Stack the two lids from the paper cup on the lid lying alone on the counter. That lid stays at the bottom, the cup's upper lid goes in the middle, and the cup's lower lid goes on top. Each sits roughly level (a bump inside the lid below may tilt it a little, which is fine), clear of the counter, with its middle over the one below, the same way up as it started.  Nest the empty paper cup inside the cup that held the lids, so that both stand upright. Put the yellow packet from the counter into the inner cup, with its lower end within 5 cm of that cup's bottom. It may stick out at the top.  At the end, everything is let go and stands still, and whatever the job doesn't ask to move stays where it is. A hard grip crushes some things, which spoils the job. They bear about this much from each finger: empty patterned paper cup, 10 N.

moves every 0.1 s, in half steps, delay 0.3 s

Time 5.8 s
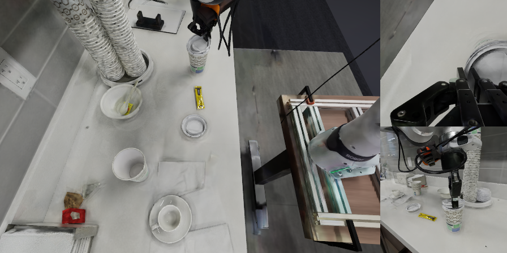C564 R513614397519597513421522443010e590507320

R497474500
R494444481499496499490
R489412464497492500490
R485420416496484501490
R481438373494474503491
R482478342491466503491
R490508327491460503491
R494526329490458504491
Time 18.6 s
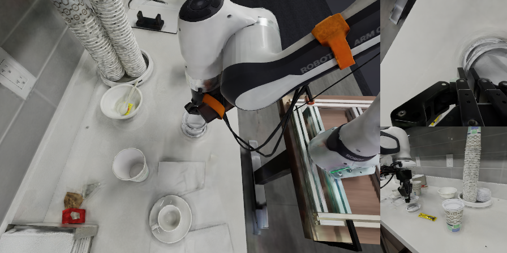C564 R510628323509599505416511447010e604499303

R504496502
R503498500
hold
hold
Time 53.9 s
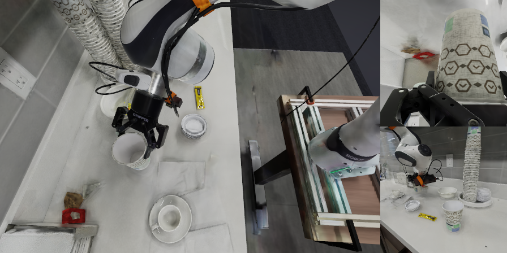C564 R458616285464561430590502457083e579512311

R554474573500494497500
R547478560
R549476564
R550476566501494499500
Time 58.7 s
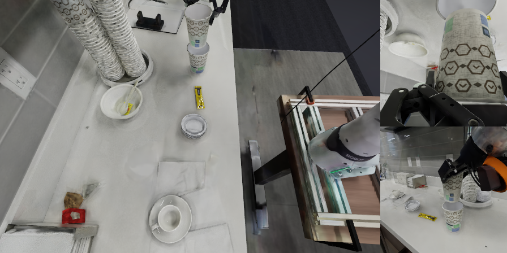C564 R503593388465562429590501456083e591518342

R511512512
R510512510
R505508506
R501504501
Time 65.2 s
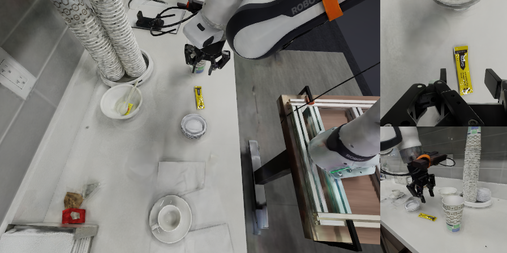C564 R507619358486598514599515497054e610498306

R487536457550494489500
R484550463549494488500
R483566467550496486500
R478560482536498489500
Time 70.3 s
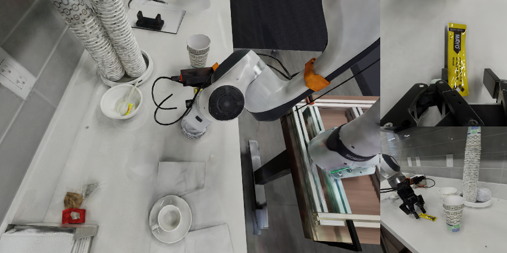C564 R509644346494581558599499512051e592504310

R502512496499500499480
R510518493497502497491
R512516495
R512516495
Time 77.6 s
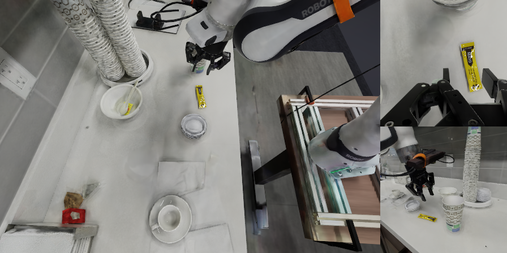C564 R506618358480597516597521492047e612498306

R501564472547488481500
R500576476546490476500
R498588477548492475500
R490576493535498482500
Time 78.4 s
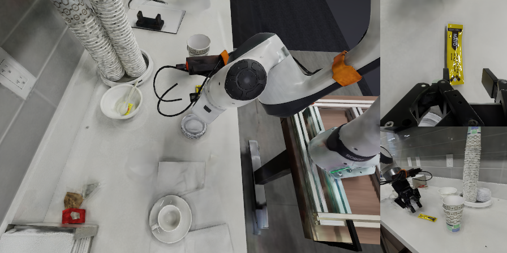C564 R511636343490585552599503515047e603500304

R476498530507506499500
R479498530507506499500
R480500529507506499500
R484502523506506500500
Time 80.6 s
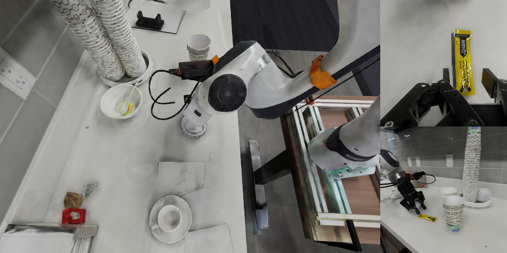C564 R507638347492582557599500513047e595502306

hold
hold
hold
hold
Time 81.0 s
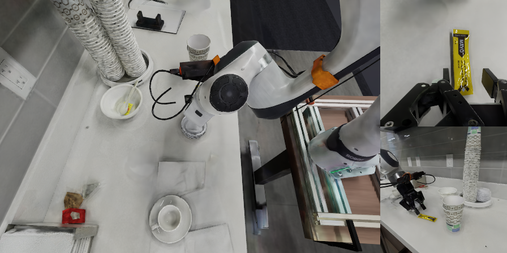C564 R508638347492582557599500513047e596502306

R499506501
R498512504
R497516506499498499500
R498522507
R495528507
R495532507
R493536504
R491538503
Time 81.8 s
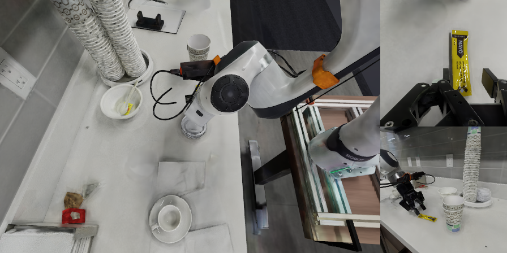C564 R509639347492581558599500513047e596502306

R490536498
R490534498
R487530498
R487526498
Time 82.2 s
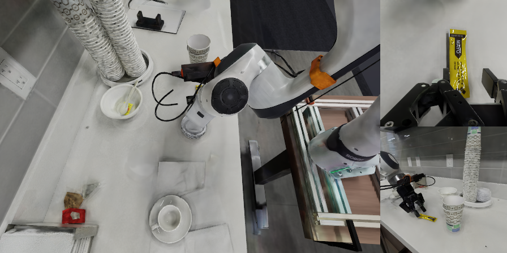C564 R510641348493581558599499514047e594503307

R486524499
R486524499
R486524499
R486524499
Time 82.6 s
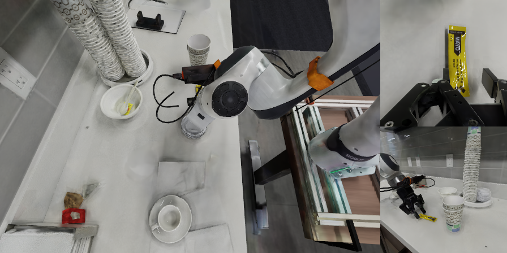C564 R510643348493581558599499514047e593503307

R486524499
R486522499
R486522499
R484522501
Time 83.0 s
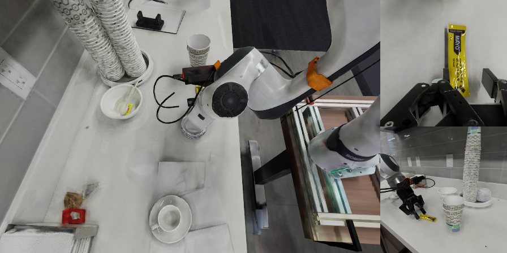C564 R510644348493581558599499514047e593504307

R484524501
R483524499
R483524499
R483524499
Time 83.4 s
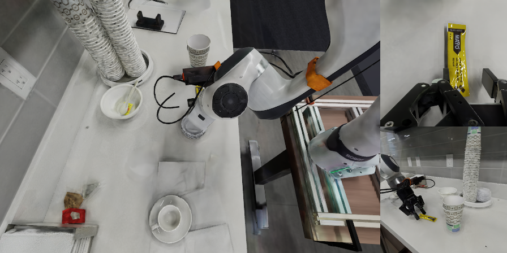C564 R510644348493581558599499514047e592504307

R483524499
R483524499
R482522501
R482520501
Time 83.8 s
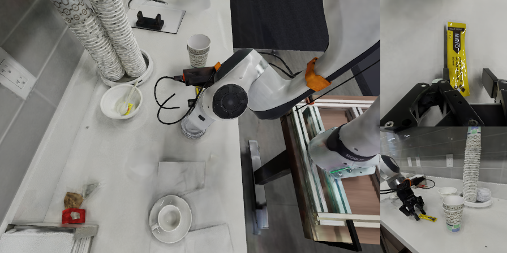C564 R511645348493581558599499514047e592504308

R482520501
R480518499
R483518499
R489518500
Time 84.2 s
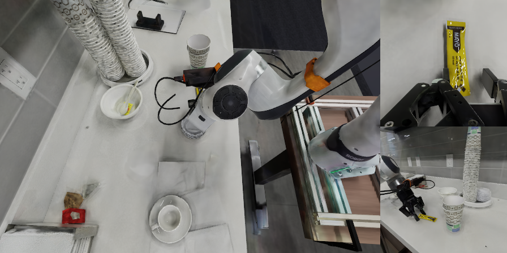C564 R511646348493581558599499513047e591504308

R496518498
R500500500500500500500
R500500500
hold
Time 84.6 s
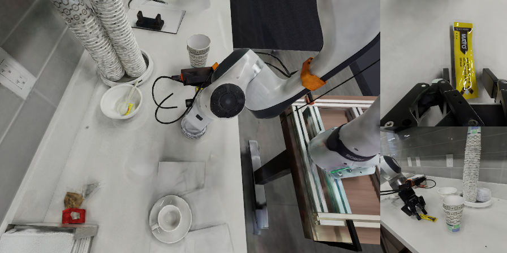C564 R508646348492581557599500514047e590505308

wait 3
R501500499500500500460
R501500499500500500460
R501500499500500500460
R504502499500500500467
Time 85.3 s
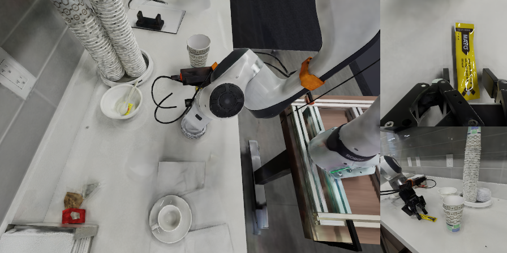C564 R508646348491581558599501514045e590505308

R506504497499500499473
R506504497499500499474
R506504497499500499474
R506504497
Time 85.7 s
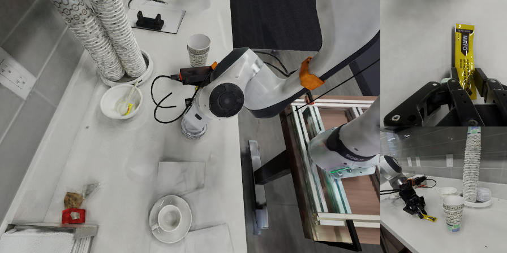C564 R507645348491581558599501514027e590505308

R506504497
R506504497
R506504497
R506504497
R506504497
R506504497
R506504497
R506504497
R506504497
R506504497
R506504497
R506492497
R506480497
R506446497493502504490
R504412496487504507490
R504374502473508515490
R510344507460510521490
R516334515451514526490
R525334518445516529490
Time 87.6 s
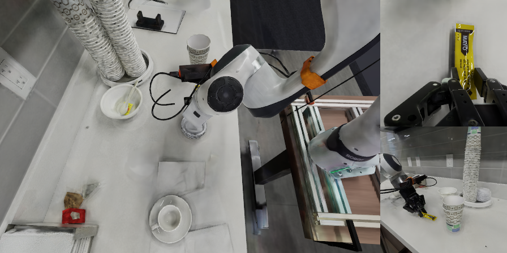C564 R506642347491584554599503511026e593504308

R528344515442516529490
R526358511439516529490
R522370512435516527490
R519378512431514523490
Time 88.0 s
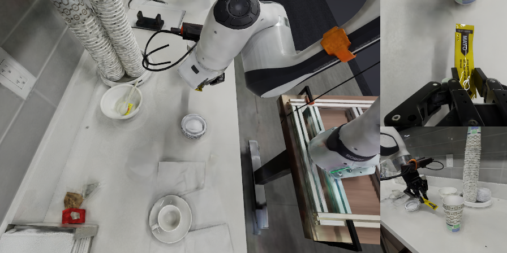C564 R504624350486593535599515500026e607499305

R508382520430514521490
R498384527428514520490
R490394542429512517490
R484402553427510516490
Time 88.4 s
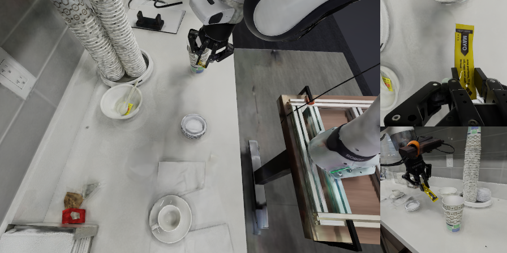C564 R507604357474596504594526477026e621497305

R476418571427510513490
R467432585429508511490
R462450600433506510490
R459464612437504509490
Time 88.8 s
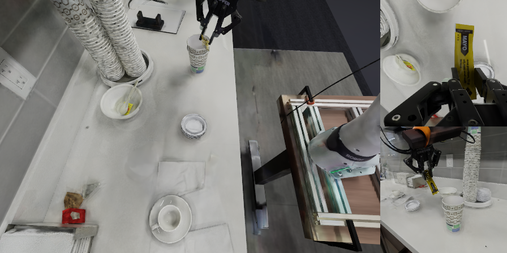C564 R509589365464589473587522456026e621498310

R460494595447500508490
R462520576457496507490
R466528543473490506490
R470522514483488508490
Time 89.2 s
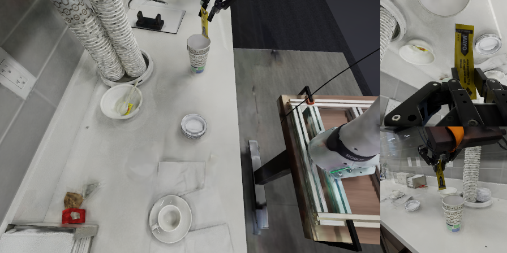C564 R508583381456574448581507442026e604502319

R475498496490488510490
R479474486494490511490
R484460482495490513490
R487456483495492513490
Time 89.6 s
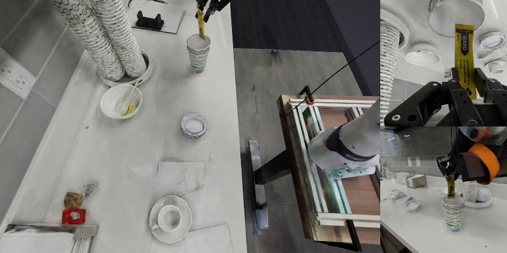C564 R506591390457567439580497440026e589512330

R488458481495492513490
R489462480495492513490
R492470483497494511490
R496478487497496508490
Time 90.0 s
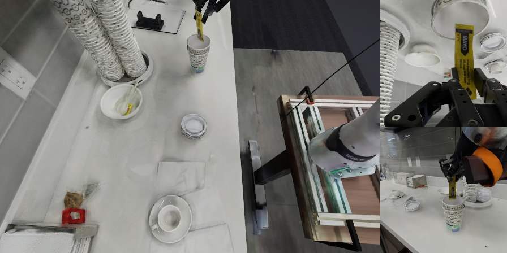C564 R504592390458566439581497441026e587513331

R499486490500498506490
R500492494
R502496496
R502502496
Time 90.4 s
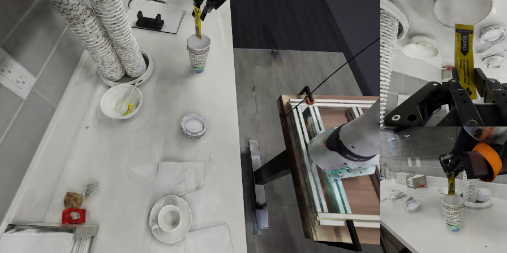C564 R503588389457564436582499443026e588513331

R503504497
R503506497
R503506497
R501504499
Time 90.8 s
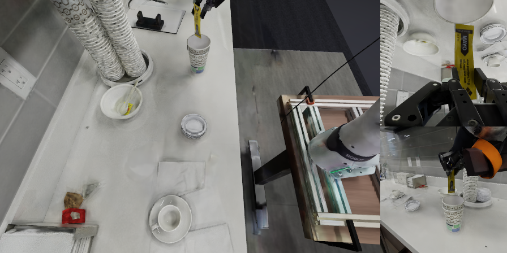C564 R503587388456563436583500444026e588513331

hold
hold
hold
hold
hold
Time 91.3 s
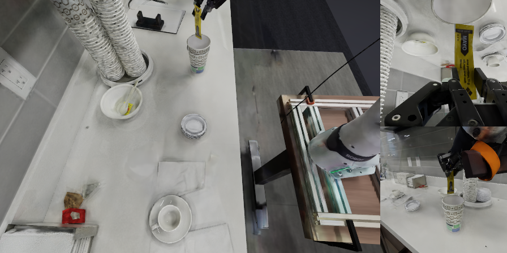C564 R503587388456563436583500444026e588512331

hold
hold
hold
R500516506
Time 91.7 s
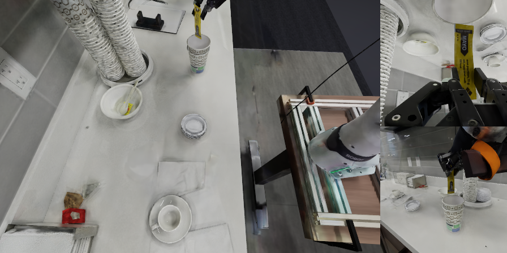C564 R503587388456563436582500443026e589512331

R497532511
R497560511
R495586510
R497584508
R495584510
R494572511
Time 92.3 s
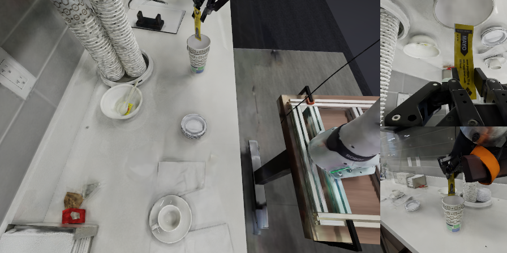C564 R503591388456564437582501443026e588513331

R494562514
R494548514
R494540514
R492534512
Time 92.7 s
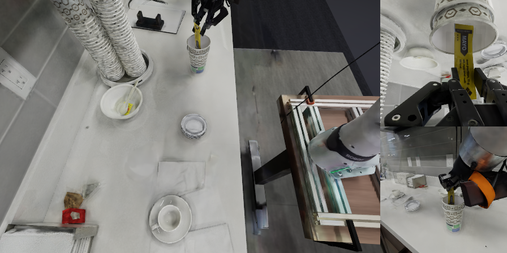C564 R503602388457564437583500444026e585515332

R492530512
R492528512
R492528512
R492522512
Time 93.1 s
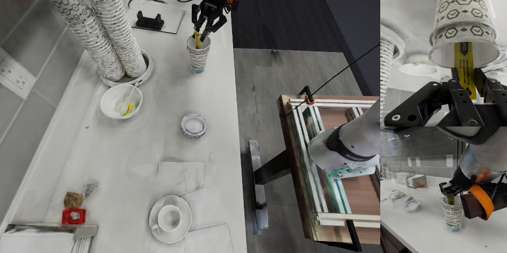C564 R504608388457564437583500444026e584517333

R495522510
R497522508
R498520510
R495516510
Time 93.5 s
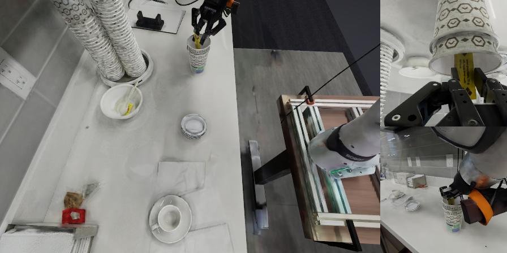C564 R504611388457565437583500444026e583518334

R494510511
R494508511497500503516
R494506511497500503516
R494506511497500503516
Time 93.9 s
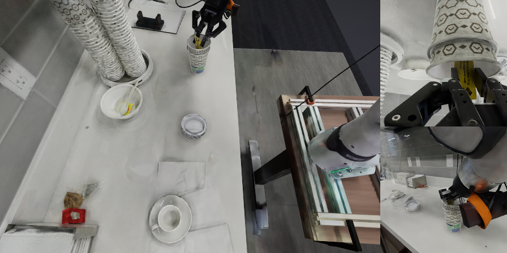C564 R504613387457565437583500444026e583518334

R495506513499500501509
R495504510
R495502507
R496498504
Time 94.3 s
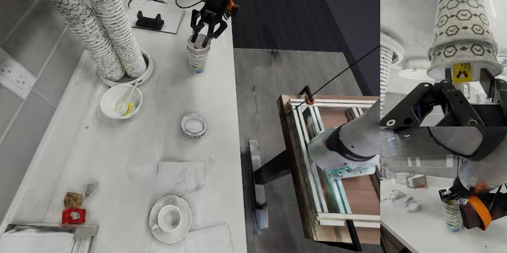C564 R504613388456564437582500443042e582518334

R497496500
R499496499
R501496499
hold
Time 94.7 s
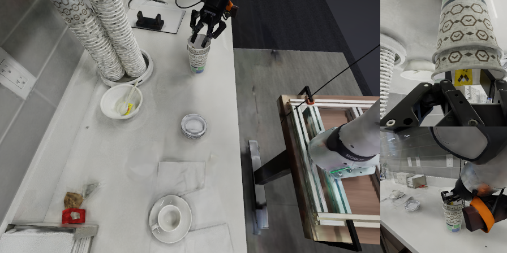C564 R503614389456564437583500443042e582519335

hold
hold
hold
hold
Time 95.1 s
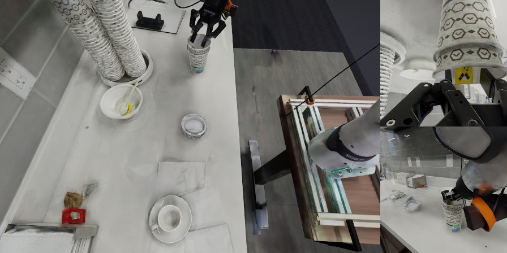C564 R503614389457564436583500444042e581520336

R506488503
R507478507
R516444520
R524416532
R534386542501502499540
R542368548501502499540
R538386538501500499540
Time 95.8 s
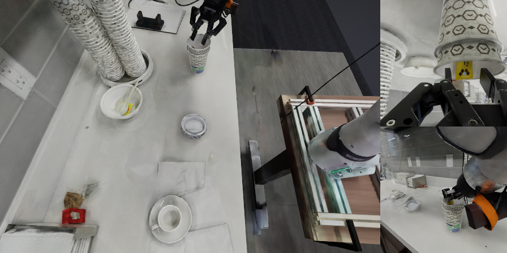C564 R503612390456563436583501444042e582520336

R531412528502500496533
R521452514502500496523
R510482502500500494513
R506498495
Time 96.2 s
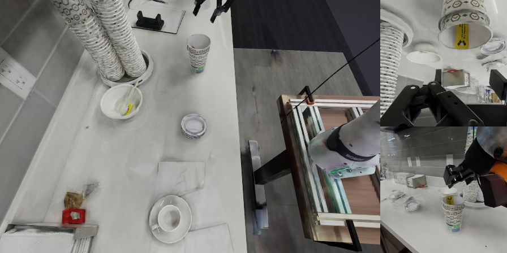C564 R507595397455562436582502443065e586518338

R506502495
R506502495
R504502496
R504502496
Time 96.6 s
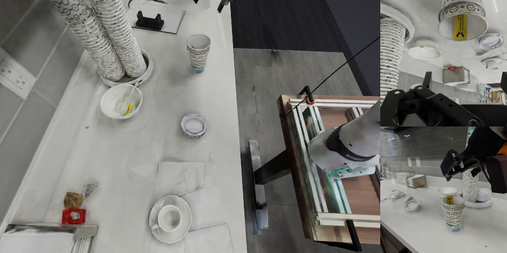C564 R509589399455562436582502443088e588517338

R502500496
hold
hold
hold
